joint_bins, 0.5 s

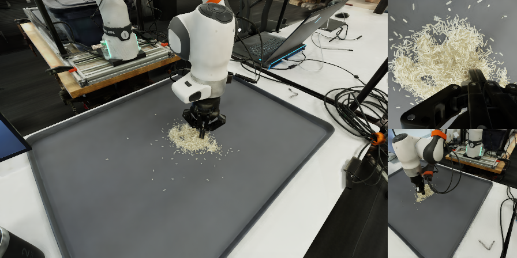R joints 3 40 -8 -105 7 144 44, 639 -56 14, -1 -1 -100, 79 61 -2, 4. Camera 924 -352 454, -52 47 -72, 65 76 3

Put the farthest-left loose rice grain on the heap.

126 127 128 122 128 133 125 1
